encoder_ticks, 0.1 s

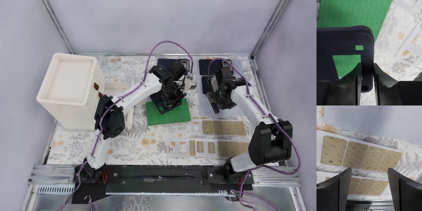R joints 10 85 67 -55 10 -12, 287 -288 120, 31 -11 -94, 32 -92 21, 60. L joints -46 123 117 -66 14 13, 296 -43 132, 6 -36 -93, -88 -45 12, 18. Camera -182 7 951, 51 2 -86, 1 -100 -1
2166,3017,2811,1418,2157,1916,60,1528,3451,3385,1293,2208,2196,18

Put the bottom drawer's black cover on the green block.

2138,3032,2835,1319,2110,2020,60,1493,3511,3483,1307,2131,2015,0
